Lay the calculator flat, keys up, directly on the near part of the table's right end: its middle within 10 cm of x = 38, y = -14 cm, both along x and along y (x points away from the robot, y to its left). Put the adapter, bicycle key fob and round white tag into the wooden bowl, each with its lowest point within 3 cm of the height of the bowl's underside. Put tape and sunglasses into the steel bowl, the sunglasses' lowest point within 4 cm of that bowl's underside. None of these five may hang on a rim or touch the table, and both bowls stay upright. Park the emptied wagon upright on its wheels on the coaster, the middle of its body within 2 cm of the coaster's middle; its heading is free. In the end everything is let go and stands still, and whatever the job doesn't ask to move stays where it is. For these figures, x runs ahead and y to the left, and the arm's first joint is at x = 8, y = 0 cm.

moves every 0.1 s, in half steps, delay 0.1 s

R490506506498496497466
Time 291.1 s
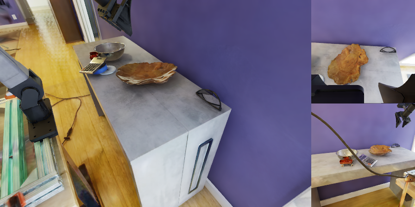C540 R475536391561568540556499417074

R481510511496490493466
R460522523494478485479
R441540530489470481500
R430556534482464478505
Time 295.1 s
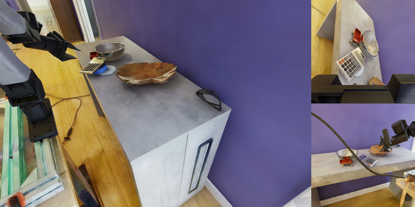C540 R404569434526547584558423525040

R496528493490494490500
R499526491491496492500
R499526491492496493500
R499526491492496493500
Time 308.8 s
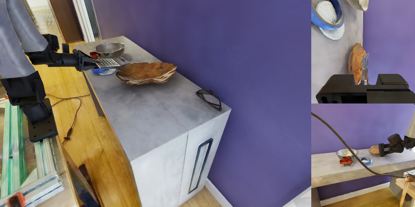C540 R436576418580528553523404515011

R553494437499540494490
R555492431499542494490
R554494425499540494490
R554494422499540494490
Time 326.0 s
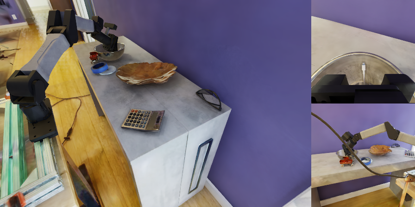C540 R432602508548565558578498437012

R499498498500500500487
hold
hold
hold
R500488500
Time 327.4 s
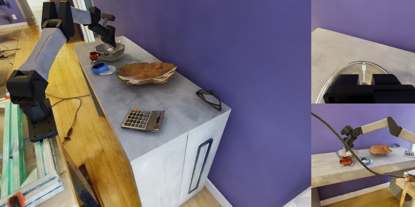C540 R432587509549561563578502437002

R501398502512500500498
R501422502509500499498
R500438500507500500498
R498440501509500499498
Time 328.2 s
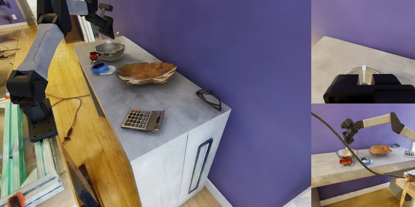C540 R432575509549558565578505437002

R501492502
R498506501
R497510499
R498512501
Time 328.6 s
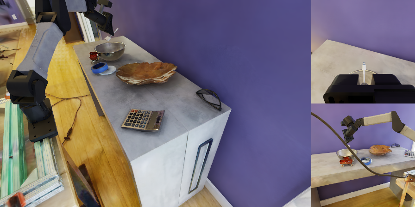C540 R432571510549556566578506437002

R500514500
R500514500
R498514501
R498514501
R498512501
R498512501
R506510494497496499498
R512508489496490500498
R529504470488478500498
R547482457487466501498
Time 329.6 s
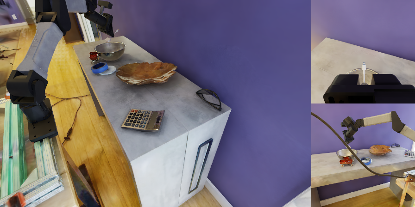C540 R432577507547561564579502439002

R565448453491458501498
R571422454498454501498
R550424466502460499498
R535446461500464500498
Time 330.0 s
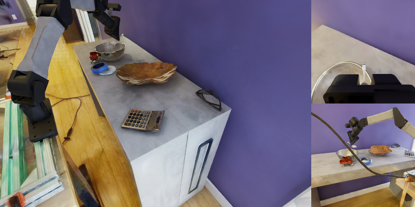C540 R444574499537567564586500450002

R527472452496468500498
R527492438491468501498
R521490456496474500498
R536482451499484498498
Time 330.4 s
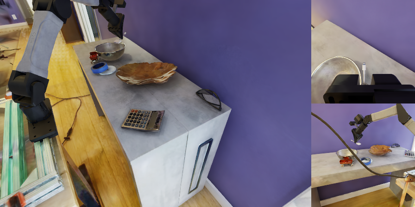C540 R450572491528570565592500461002

R542478445501490497498
R543478435502492499498
R537472456505494497498
R543472459509498495498
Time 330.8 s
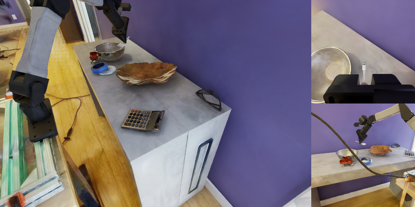C540 R457574479525575561593499463002

R544478456510500494498
R546484443509502495498
R540480458511502496498
R549478460512504493498
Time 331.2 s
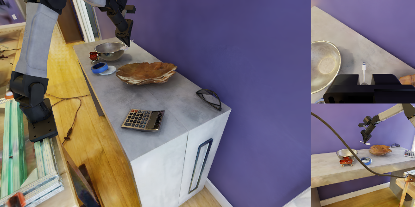C540 R463576469527577558591499459002

R549478458514506492498
R551484448512506493498
R543482459512504493498
R548482459512506493498
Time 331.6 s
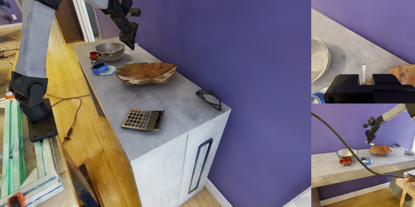C540 R469578461530577557589499454002

R547482457511506491498
R548486447509506492498
R543482459509504492498
R547486457509506492498
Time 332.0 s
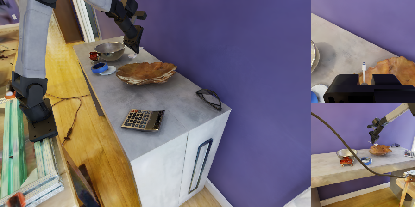C540 R476579451533577554586499449002

R547490454509504492498
R549496444509506492498
R543492454509504492498
R544502461509504492498
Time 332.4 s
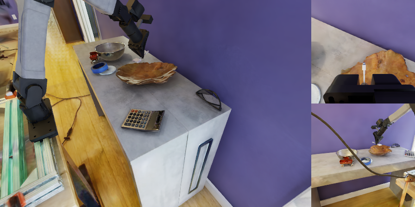C540 R483582442536578552582499443002

R544512468509502492498
R540518470508500491498
R536536474508498491498
R530546485508496493498
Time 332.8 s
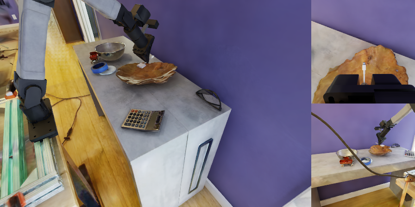C540 R489585435539577550580499440002

R523552496506494494498
R514558501505494497498
R505564497500494500498
R499562494499494503498
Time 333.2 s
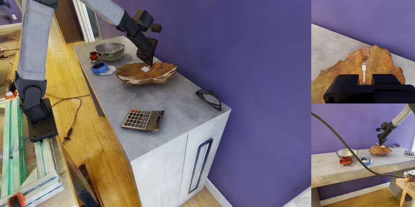C540 R493589433541575552580498440002

R499554494
R499544494
R499542494498496501498
R496544493
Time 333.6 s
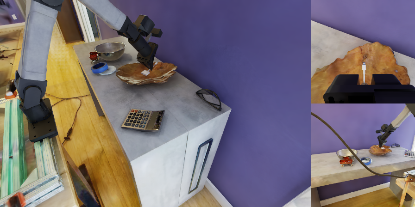C540 R493593433540576552580499440002

R494548494498496504498
R493548492496496505498
R493544492498496504498
R496536493
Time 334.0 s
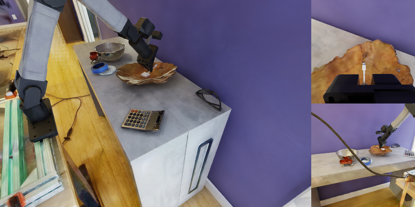C540 R492596432539577551580499440002

R497530495
R497530495498496501530
R497528495498496501530
R497528495498496501525
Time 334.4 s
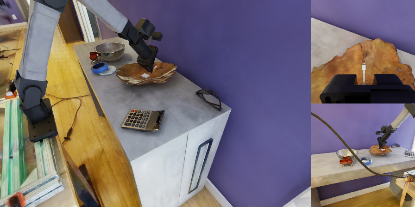C540 R492597432539577551580499441028

R497526495
R497520495
R499510498
hold
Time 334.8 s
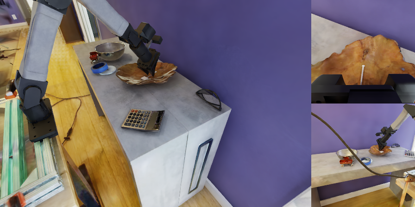C540 R491600431537578550581499442032

R502496503
hold
hold
hold
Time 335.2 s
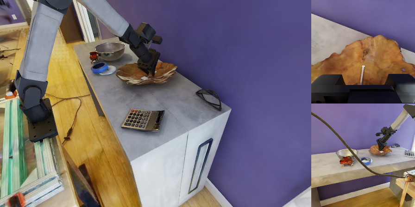C540 R492600432537577551581499442032

R501488502502500499500
R505476504504500495500
R509450508508500493500
R514424513512502489500
R512398514514500485500
R511372512517500481500
R488374516516496484500
R465394516512492489500
R433432516504488495500
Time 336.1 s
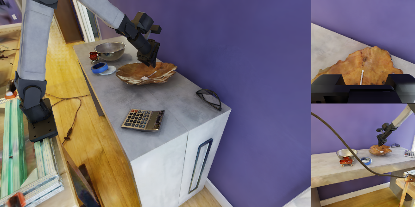C540 R493585433543570557581497442032

R406462522500482500500
R403476524497482502500
R405476523498482501500
R410468520500482500500
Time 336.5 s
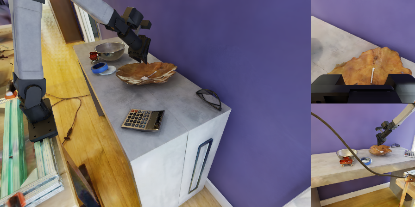C540 R480585437537571560587497450032

R409466518500482500500
R435462515502488499500
R433466516502488499500
R425470514500486500500
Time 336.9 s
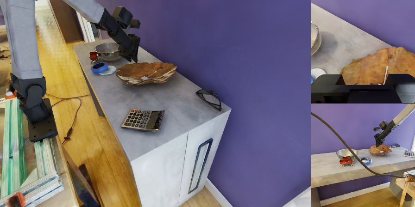C540 R469584440531572562591498458032

R408474516498484501500
R427470514500488500500
R428470512500490500500
R428472507498490501500
